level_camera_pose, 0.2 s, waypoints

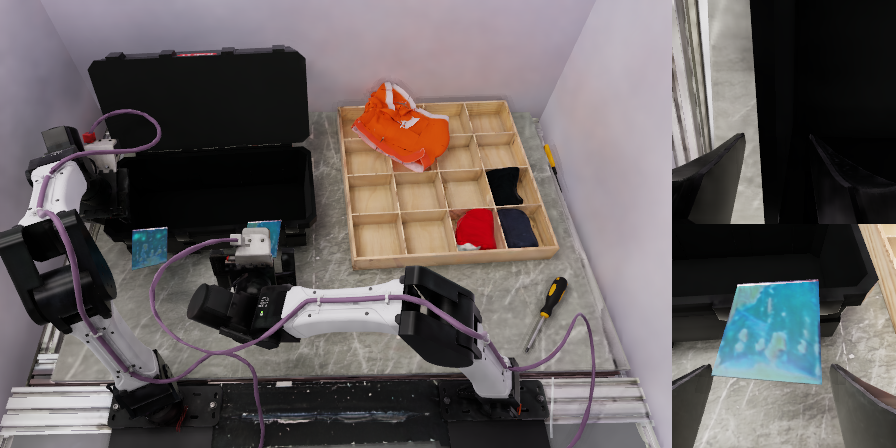R -126 809 418, -3 25 97, 100 -2 4, 89. L -445 859 537, -5 92 40, 100 1 10, 49. Camera 949, 2 85 52, 100 -2 0
R469702355497525597600498504089 L389715384495592540600501510049

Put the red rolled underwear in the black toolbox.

R470695351492524597600498508088 L388704389494588547599501511050
